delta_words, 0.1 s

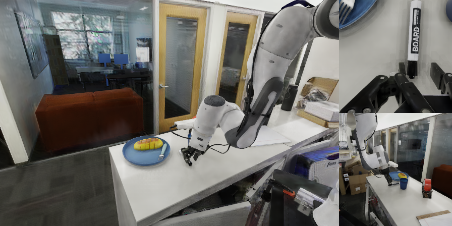R 115 509 649, -14 95 29, 91 1 41, 38. Camera 541, 1 39 92, 100 -3 0

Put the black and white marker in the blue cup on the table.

R left 4 down 10 away 4 tipaway 1 open 1
